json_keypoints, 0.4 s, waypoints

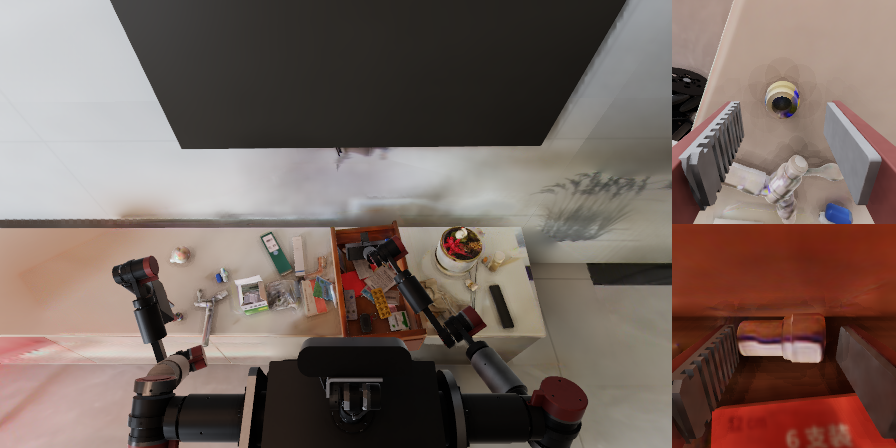R 621 -61 42, 63 7 -77, 11 -99 0, 50. L 360 572 63, 4 -8 -100, 87 50 0, 43. Camera -102 19 1236, 57 1 -82, 0 -100 -1
{"right": {"points": [545.5, -69.6, 135.2, 617.4, -26.5, 42.4, 625.2, -96.0, 42.5]}, "left": {"points": [355.2, 581.5, 182.3, 387.2, 587.7, 62.6, 332.6, 556.4, 62.9]}}

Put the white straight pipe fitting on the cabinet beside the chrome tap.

{"right": {"points": [551.0, -69.6, 132.5, 623.6, -31.8, 40.0, 630.0, -90.0, 39.8]}, "left": {"points": [355.0, 581.3, 182.2, 387.4, 587.8, 62.5, 332.1, 556.1, 62.8]}}
